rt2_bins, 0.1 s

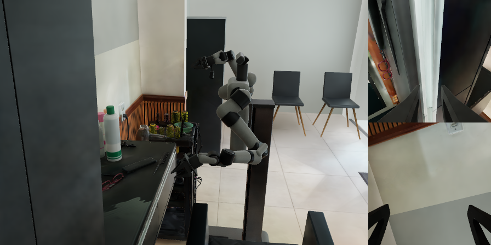R 278 -248 519, 93 1 -36, 10 96 28, 89. L 278 512 167, 83 18 -53, -54 1 -84, 24. Camera 54 1790 891, 13 -93 -34, -99 -14 0

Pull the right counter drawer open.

0 128 128 128 128 128 128 2 131 130 123 128 125 127 186
